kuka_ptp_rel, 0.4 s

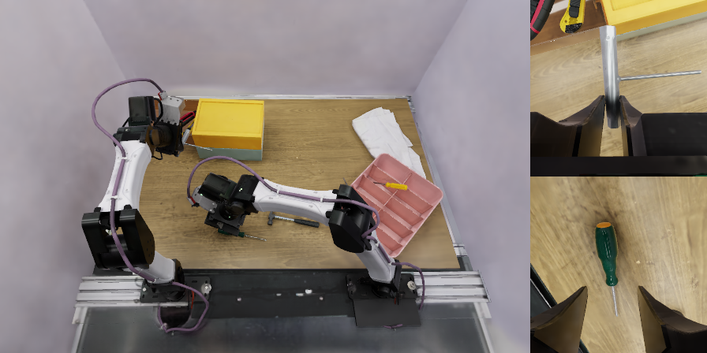R joints 68 124 106 -50 -2 -6, 179 138 78, 11 36 -93, 96 -28 0, 52. L joints 4 87 78 -41 17 16, 389 299 193, 63 -24 -74, -31 -95 4, 14. Camera -165 43 961, 50 -1 -87, -1 -100 0

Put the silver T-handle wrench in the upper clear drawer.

R: PTP_REL {A1 -0.03, A2 -0.03, A3 0.11, A4 -0.05, A5 -0.04, A6 -0.18}
R: GRIP(51.5)
L: PTP_REL {A1 0.56, A2 12.08, A3 15.93, A4 -4.69, A5 -8.34, A6 -9.67}
L: GRIP(0.0)
